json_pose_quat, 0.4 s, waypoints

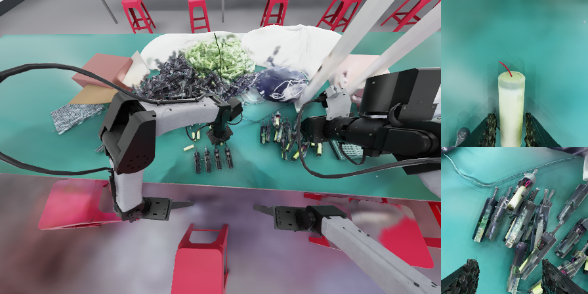R 284 -268 216, 61 14 -78, 23 -97 0, 46. L 309 21 15, 0 0 -100, 52 -85 0, 23. Camera 48 -14 563, 39 5 -92, 6 -100 -3
{"right": {"position": [0.284, -0.268, 0.216], "rotation": [0.035, -0.938, -0.108, -0.328], "gripper": 0.046}, "left": {"position": [0.309, 0.021, 0.015], "rotation": [0.002, 0.962, 0.272, -0.002], "gripper": 0.023}}

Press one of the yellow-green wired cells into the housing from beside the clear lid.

{"right": {"position": [0.284, -0.267, 0.216], "rotation": [0.036, -0.938, -0.110, -0.327]}, "left": {"position": [0.308, 0.020, 0.013], "rotation": [0.004, 0.962, 0.271, 0.002], "gripper": 0.000}}
